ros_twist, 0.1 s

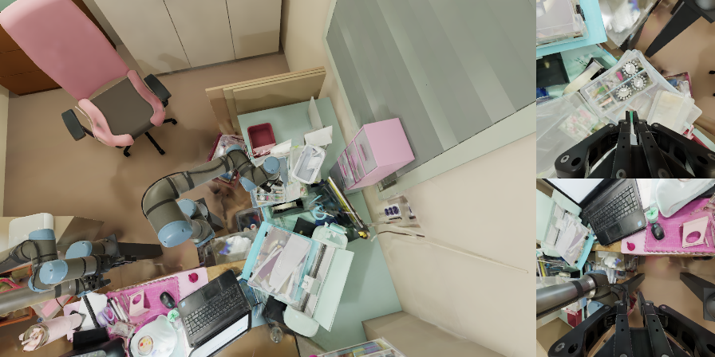R 165 23 347, 9 41 -91, -8 -90 -42, 22. L 39 763 180, 0 -1 -100, -84 -55 1, 8. Camera 366 594 1547, -25 11 -96, 39 92 1

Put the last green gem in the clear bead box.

right_twist: {linear: {x: 0.000, y: 0.000, z: 0.000}, angular: {x: 0.00, y: 0.00, z: 0.00}}
right_gripper: {position: 0.022}
left_twist: {linear: {x: 0.206, y: -0.088, z: -0.042}, angular: {x: 0.01, y: -0.01, z: 1.56}}
left_gripper: {position: 0.000}
